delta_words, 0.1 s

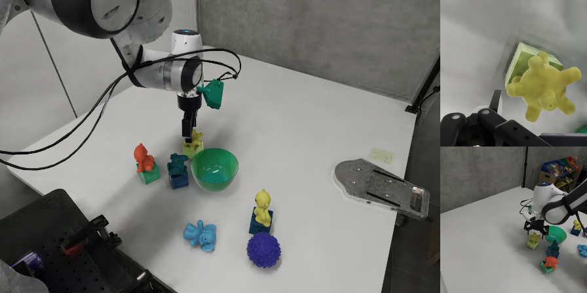R -94 618 733, -3 100 -3, -9 -3 -100, 87. Camera 718, 0 68 74, 100 -1 0

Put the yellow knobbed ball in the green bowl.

R right 4 down 11 away 5 tipaway 1 ccw 1 tipright 1 open 1
